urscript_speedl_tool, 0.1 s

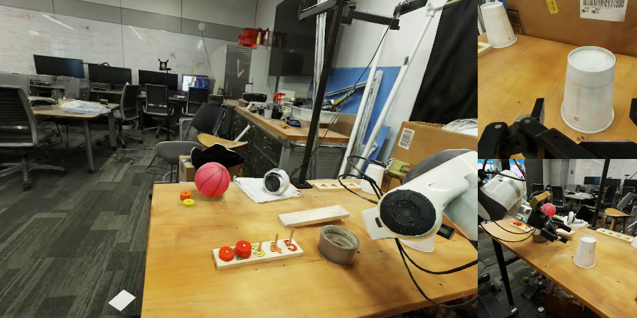R 493 285 526, 66 36 66, 68 7 -73, 82. Camera 387, 3 32 95, 99 -11 0

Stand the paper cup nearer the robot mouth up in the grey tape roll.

speedl(in_tool([0.009, 0.014, 0.029, 0.08, 0.14, -0.09]), a=5)
rq_move(0)
